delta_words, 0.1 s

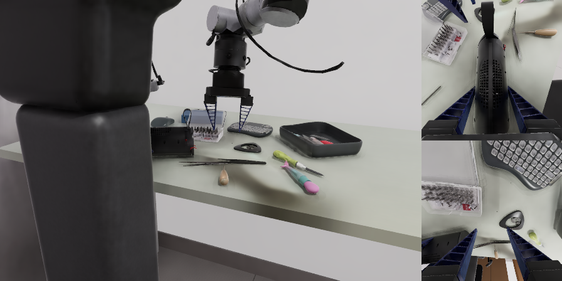R 46 249 850, -5 98 -18, 99 2 -13, 68. L -150 272 774, 61 79 6, 9 1 -100, 73. Camera 300, 0 32 95, 100 0 0

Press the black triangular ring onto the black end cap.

R right 22 down 1 near 17 tipnear 5 cw 6 tipleft 1 open 21 L right 0 close 40
